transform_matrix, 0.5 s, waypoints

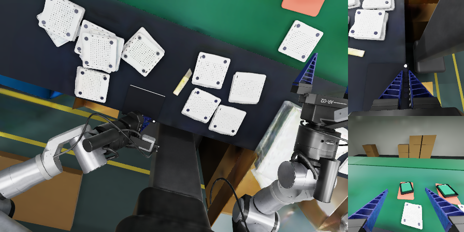R 538 -216 231, 95 15 -27, 16 -99 0, 103. L 128 142 13, 0 -58 -82, -100 0 0, 19. Camera 544 185 767, -43 -15 -89, 32 -95 0
right matrix: 0.263 0.161 0.951 0.538 0.045 -0.987 0.155 -0.216 0.964 0.003 -0.266 0.231; gripper: 0.103
left matrix: 0.001 -1.000 -0.005 0.128 -0.817 0.002 -0.576 0.142 0.576 0.004 -0.817 0.013; gripper: 0.019

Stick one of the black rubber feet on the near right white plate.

left matrix: -0.001 -1.000 -0.004 0.128 -0.817 0.003 -0.577 0.140 0.577 0.003 -0.817 0.013; gripper: 0.002
